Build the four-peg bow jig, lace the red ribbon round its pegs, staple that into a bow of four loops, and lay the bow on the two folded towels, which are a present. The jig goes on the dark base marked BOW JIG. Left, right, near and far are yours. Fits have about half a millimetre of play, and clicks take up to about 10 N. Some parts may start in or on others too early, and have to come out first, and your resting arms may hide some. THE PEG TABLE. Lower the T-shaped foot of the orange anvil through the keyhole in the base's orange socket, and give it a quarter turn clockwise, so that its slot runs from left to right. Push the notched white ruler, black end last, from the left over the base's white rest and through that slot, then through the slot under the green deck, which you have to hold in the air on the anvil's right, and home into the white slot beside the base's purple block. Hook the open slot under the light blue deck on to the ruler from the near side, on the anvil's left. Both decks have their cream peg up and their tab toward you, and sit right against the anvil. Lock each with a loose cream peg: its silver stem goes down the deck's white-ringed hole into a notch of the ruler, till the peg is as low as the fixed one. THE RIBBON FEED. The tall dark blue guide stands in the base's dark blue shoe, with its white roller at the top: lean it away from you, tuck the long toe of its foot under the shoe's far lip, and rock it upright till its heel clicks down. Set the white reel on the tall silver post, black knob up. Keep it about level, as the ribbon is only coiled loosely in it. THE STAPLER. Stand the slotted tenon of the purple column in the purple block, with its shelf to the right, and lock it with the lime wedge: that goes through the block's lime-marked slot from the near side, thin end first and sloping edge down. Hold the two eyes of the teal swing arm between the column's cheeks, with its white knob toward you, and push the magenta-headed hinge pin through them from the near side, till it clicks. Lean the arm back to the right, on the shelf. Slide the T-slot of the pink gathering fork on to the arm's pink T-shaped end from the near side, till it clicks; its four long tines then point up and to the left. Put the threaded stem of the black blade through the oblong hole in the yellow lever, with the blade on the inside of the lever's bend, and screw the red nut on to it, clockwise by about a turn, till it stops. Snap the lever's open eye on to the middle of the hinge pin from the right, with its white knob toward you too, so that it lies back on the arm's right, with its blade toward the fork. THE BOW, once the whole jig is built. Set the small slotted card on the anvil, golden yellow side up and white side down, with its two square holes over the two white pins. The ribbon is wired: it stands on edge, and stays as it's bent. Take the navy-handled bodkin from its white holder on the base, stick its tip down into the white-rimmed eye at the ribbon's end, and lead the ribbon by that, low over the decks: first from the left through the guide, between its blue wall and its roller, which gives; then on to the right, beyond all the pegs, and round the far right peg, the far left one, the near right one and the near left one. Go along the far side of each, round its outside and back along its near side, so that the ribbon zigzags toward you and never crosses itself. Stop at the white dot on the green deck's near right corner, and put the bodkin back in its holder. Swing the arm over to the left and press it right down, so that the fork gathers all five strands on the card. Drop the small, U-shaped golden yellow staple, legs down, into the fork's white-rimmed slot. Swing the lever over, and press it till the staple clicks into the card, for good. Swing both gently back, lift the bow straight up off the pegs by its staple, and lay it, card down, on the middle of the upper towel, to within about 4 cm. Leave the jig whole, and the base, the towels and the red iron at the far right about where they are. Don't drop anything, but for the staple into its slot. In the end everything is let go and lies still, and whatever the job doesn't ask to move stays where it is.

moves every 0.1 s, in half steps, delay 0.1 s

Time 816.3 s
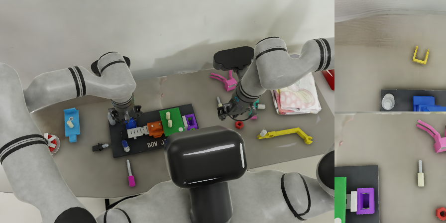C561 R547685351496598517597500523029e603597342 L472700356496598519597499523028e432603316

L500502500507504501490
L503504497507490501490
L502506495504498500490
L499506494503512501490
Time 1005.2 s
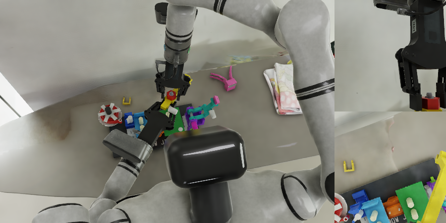C561 R504666356493599487599506489035e555584339 L505670356548500588588500452022e425660250

R501470502
R501468502
R501474502
R500486500e493506499
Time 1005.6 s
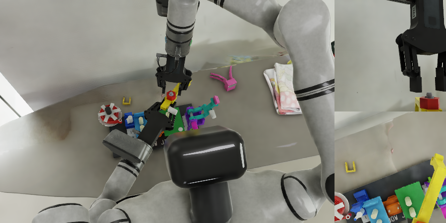C561 R505660357493599487599506489035e554583338 L505671356547500588588500453022e425660250

R499496498e494508502
R502502499
hold
hold
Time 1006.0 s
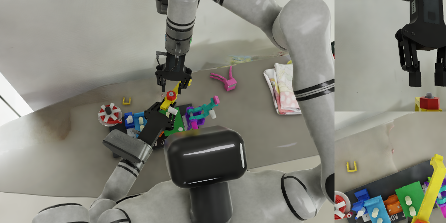C561 R505659357493599488599506489035e553583338 L505671356548500588588500452022e425660250

hold
R503496497495500504500e511502504
R508490492484504518500e547502519
R517478493473512533500e596506530
R523462499471520543500e630508529
R531452502474522546500e639506514
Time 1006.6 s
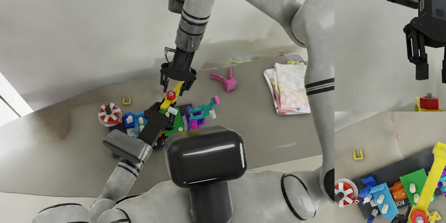C561 R506657355481595477598516486035e562584342 L505671356548500588588500452022e425660250

R533452505482522538500e624504500
R526466509489518524500e580504494
R511484506496508511500e533502496
R503496503
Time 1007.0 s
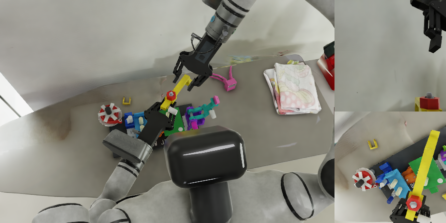C561 R512648355453583469587537469035e586585343 L505671356548500588588500452022e425660250

hold
hold
hold
R498504496498500501500e503504501
R492508486492500506500e508512503
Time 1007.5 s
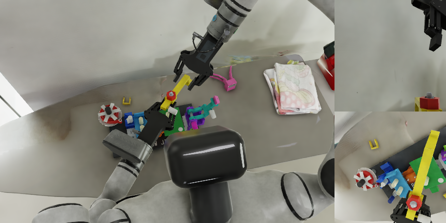C561 R512648355453582469587538468035e586585343 L505671356548500588588500452022e425660250

R485516470483502512500e516524506
R477520453473504518500e526536509
R472518440465506524500e532548508
R467510434455510528500e538558507
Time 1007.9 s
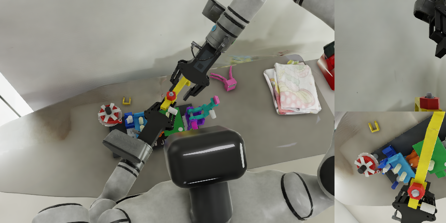C561 R508650347444572458582542462035e591591344 L505671356548500588588500452022e425660250

R464498433448516531500e545566502
R460482439441524534500e552574495
R462468453435532537500e559578485
R466454478431540537500e563582475
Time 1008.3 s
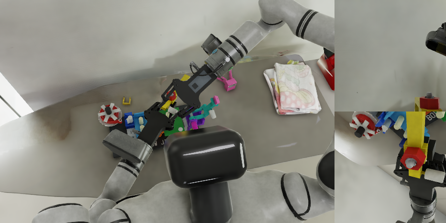C561 R500648333425537446566541437035e600604344 L505671356548500588588500452022e425660250

R476448506425546533500e567584462
R486450534422552532500e566582452
R499460559421556528500e564578442
R516478576417556521500e561574430
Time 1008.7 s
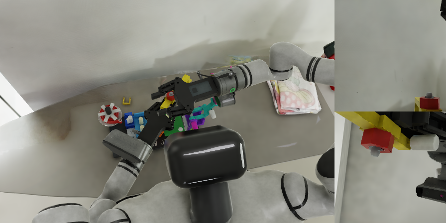C561 R496637335406491467532510406035e613620336 L505671356548500588588500452022e425660250

R530498585416554517500e555568421
R541518585417550514500e549560418
R548538575419544513500e540552415
R550550561424540511500e532544414
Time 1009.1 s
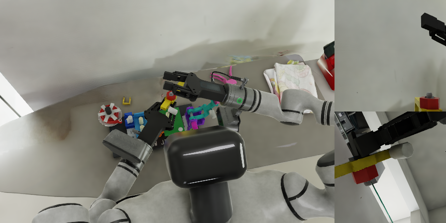C561 R502636351405474514499456410035e624633320 L505671356548500588588500452022e425660250

R550556544428534510500e529536416
R545556528437526510500e521526423
R538550516445522509500e514520433
R529542507456516508500e510514443
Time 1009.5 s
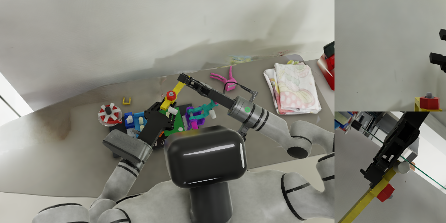C561 R511646359413481546487419443035e629640305 L505671356548500588588500452022e425660250

R520530500468510507500e506510458
R511520500482506503500e502504475
R504506498492502501500e502502490
hold
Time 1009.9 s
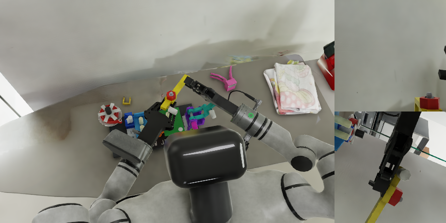C561 R514651360417488554487409459035e630642298 L505671356548500588588500452022e425660250

hold
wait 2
R502514504490504502500e497510488
R501544508465510511500e486534463
R498572505442516521500e471556432
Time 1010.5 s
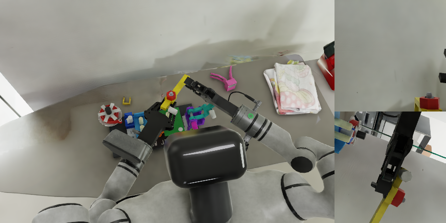C561 R515653360417489555487408463035e630642296 L505671356548500588588500452022e425660250

R491580495429518528500e459564415
R485562485436514532500e456554419
R485532487458508525500e465534443
R494510496482504510500e483514475
